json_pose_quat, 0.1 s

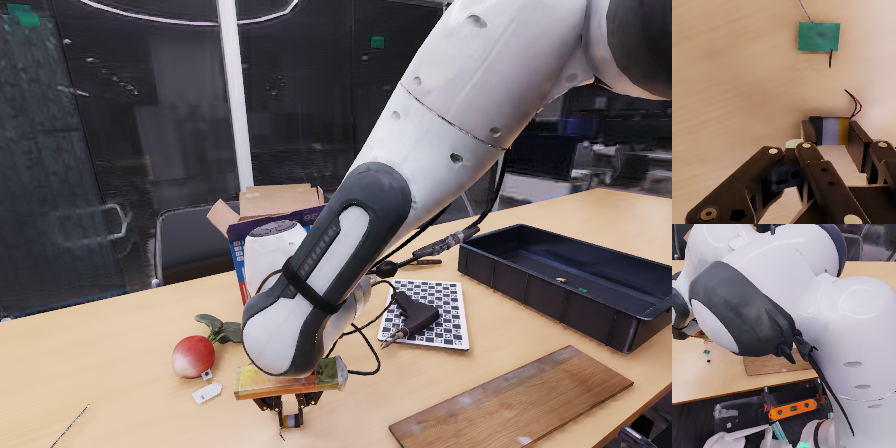R 518 349 14, -1 0 -100, 40 92 -1, 30. Camera 106 480 506, 83 -46 -32, -49 -87 -2
{"arm": {"position": [0.518, 0.349, 0.014], "rotation": [0.003, -0.203, -0.979, 0.003], "gripper": 0.030}}

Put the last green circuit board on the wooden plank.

{"arm": {"position": [0.515, 0.344, 0.054], "gripper": 0.000}}
